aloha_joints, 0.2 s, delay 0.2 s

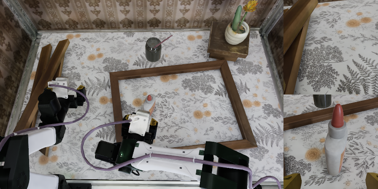R joints 76 113 80 -53 64 86, 241 17 125, 88 -20 -44, -23 -97 -1, 63. L joints 4 89 23 42 1 5, 393 324 79, 91 3 -41, 0 -100 -7, 93. Camera -5 -5 855, 43 3 -90, 1 -100 -3
[0.063, 1.559, 0.404, 0.742, 0.019, 0.086, 1.00, 1.320, 1.977, 1.400, -0.927, 1.118, 1.508, 0.67]

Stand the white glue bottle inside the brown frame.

[0.063, 1.559, 0.404, 0.742, 0.019, 0.086, 1.00, 1.116, 1.997, 1.221, -0.355, 1.073, 1.101, 0.67]
